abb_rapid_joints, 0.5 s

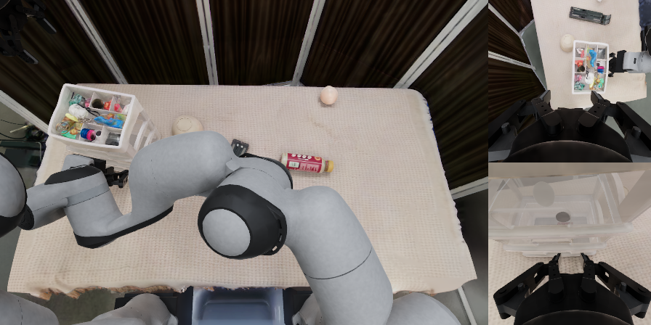R joints 29 66 52 -79 -90 106 73, 424 372 55, 56 -12 -82, -22 -97 -1, 42. L joints 9 21 13 -78 -12 94 79, 623 431 378, -3 -15 -99, -98 20 0, 85. Camera 141 -28 843, 37 -1 -93, -2 -100 0
T_ROB_R: MoveAbsJ [29.4,66.0,52.1,-79.2,-90.2,105.8,72.8], vmax, fine, tool0;
T_ROB_R: g_MoveTo 41.7;
T_ROB_L: MoveAbsJ [8.7,20.7,13.2,-78.4,-11.9,93.8,79.1], vmax, fine, tool0;
T_ROB_L: g_MoveTo 84.7;

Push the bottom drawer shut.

T_ROB_R: MoveAbsJ [31.8,66.9,54.6,-75.7,-87.6,103.8,69.6], vmax, fine, tool0;
T_ROB_R: g_MoveTo 71.2;
T_ROB_L: g_MoveTo 84.9;
